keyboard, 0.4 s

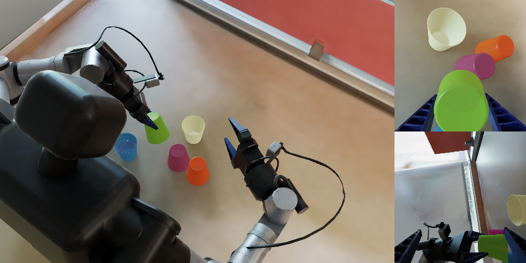R 94 1081 643, -38 5 92, -7 99 -8, 103. L -141 1146 715, 59 78 -19, 24 -39 -89, 62. Camera 1300, 0 86 51, 100 0 0

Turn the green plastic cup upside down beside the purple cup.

R> d1 s1 L> a1 f23 s9 i14 e7 j7 x5
